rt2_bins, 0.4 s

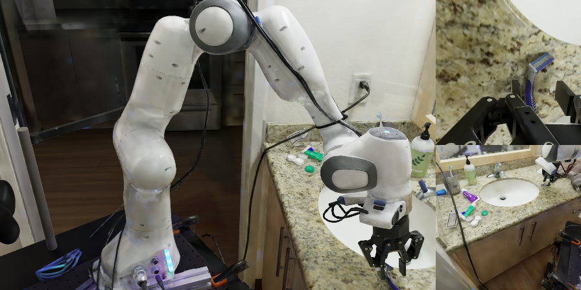R 393 -429 30, 6 -20 -98, 85 -50 16, 45. Camera -323 -759 733, 50 72 -48, 82 -57 0

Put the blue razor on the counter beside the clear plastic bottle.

0 126 135 165 129 128 128 0
